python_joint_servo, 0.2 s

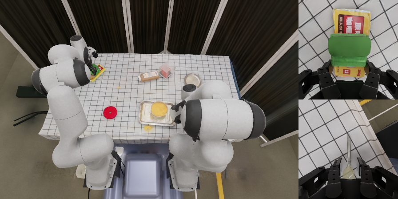R joints -22 -10 18 -173 -19 152 88, 255 -299 56, -18 -19 -96, -86 51 6, 30. L joints 17 37 -3 -100 4 138 1, 645 416 54, 0 1 -100, -56 -83 -1, 60. Camera -155 -32 1107, 47 0 -88, 2 -100 1
right.servo_j([-0.381, -0.183, 0.306, -3.016, -0.323, 2.650, 1.528])
right.gripper.move(0.030)
left.servo_j([0.293, 0.653, -0.051, -1.751, 0.061, 2.408, 0.017])
left.gripper.move(0.060)

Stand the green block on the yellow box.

right.servo_j([-0.382, -0.181, 0.306, -3.015, -0.323, 2.650, 1.528])
left.servo_j([0.296, 0.660, -0.053, -1.738, 0.044, 2.394, 0.033])
left.gripper.move(0.020)
